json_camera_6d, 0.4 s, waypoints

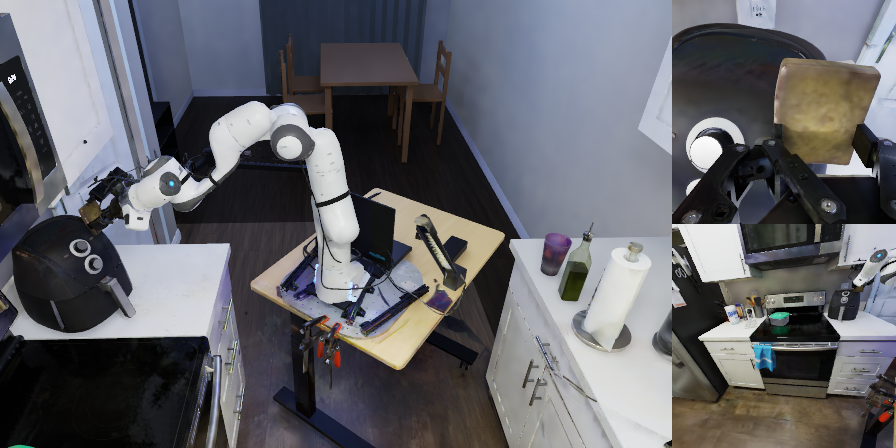R -743 -15 1561, -83 27 48, 24 -61 76, 60. Camera 1160, 0 -83 -56
{"arm": {"position": [-0.743, -0.015, 1.561], "rotation": [-0.500, -0.745, -0.441, 0.239, -0.609, 0.757], "gripper": 0.060}}

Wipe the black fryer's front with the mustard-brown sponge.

{"arm": {"position": [-0.752, 0.001, 1.569], "rotation": [-0.516, -0.740, -0.432, 0.229, -0.605, 0.763], "gripper": 0.020}}
